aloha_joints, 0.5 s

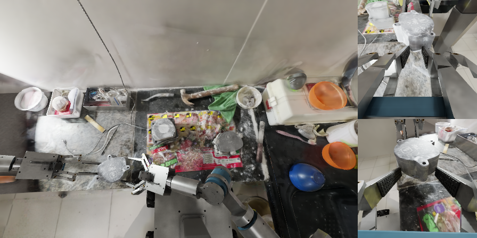R joints 129 -111 -125 -50 50 50 -52, 399 299 67, 19 83 -52, 97 -22 0, 79. L joints -110 -59 83 -75 -79 111 93, 405 414 74, -6 -78 -63, -100 7 1, 30. Camera 390 92 683, 34 -1 -94, -2 -100 0
[-1.921, -1.029, 1.446, -1.306, -1.374, 1.933, 1.621, 0.32, 2.255, -1.945, -2.176, -0.877, 0.867, 0.871, -0.913, 0.85]

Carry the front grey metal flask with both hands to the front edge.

[-1.971, -1.007, 1.480, -1.143, -1.355, 1.926, 1.753, 0.30, 2.312, -1.978, -2.286, -0.747, 0.960, 0.748, -0.898, 0.80]
